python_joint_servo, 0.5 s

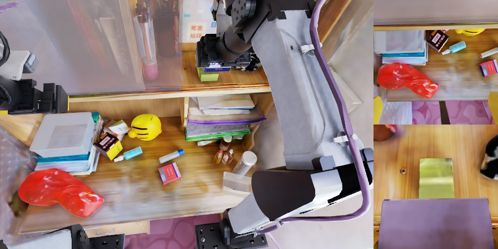R joints 6 91 115 -74 3 4, 375 -179 534, 65 1 -76, 2 -100 0, 68. L joints 12 77 98 -84 5 10, 274 254 489, 47 1 -88, 2 -100 0, 93. Camera -40 -34 807, 60 -11 -79, -11 -99 6
right.servo_j([0.096, 1.586, 2.007, -1.291, 0.051, 0.061])
right.gripper.move(0.068)
left.servo_j([0.217, 1.338, 1.714, -1.458, 0.096, 0.178])
left.gripper.move(0.093)

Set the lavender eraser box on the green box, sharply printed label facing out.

right.servo_j([0.075, 1.785, 2.140, -1.239, 0.035, 0.047])
right.gripper.move(0.065)
